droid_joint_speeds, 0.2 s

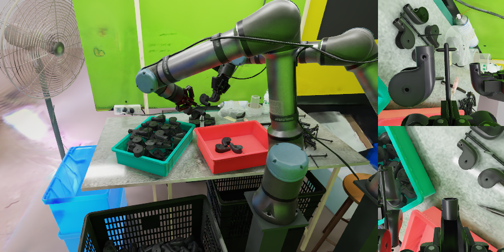R joints -46 -131 -59 -76 122 13, 558 316 198, -30 41 -86, 44 -74 -51, 26. L joints -30 -105 -102 -100 46 45, 491 439 196, 41 -71 -57, 28 -50 82, 5. Camera -499 608 644, 86 -13 -50, -14 -99 1

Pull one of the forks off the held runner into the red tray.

[0.19, 0.47, -0.76, -0.04, -0.37, 0.04, 1.00, 0.00, 0.00, 0.00, 0.00, 0.00, 0.00, 1.00]
